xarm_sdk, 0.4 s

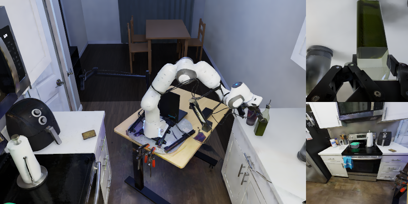R -387 683 160, -33 56 -76, -87 -50 1, 59. Camera 1107 802 1160, -67 -48 -56, -58 81 0
arm.set_servo_cartesian([-386.8, 683.4, 160.2, 179.4, 40.6, -60.6])
arm.set_gripper_position(564)

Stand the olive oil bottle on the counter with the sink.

arm.set_servo_cartesian([-384.8, 685.0, 144.6, 179.9, 42.1, -60.6])
arm.set_gripper_position(177)
